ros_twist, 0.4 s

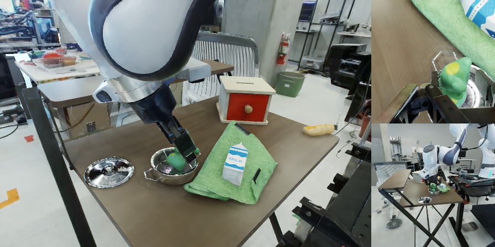R 583 184 45, -12 -48 -87, -97 24 0, 52. Camera 280 442 312, 68 -57 -46, -62 -78 5

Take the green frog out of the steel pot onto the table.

twist: {linear: {x: 0.000, y: 0.000, z: 0.001}, angular: {x: 0.00, y: 0.00, z: 0.00}}
gripper: {position: 0.009}
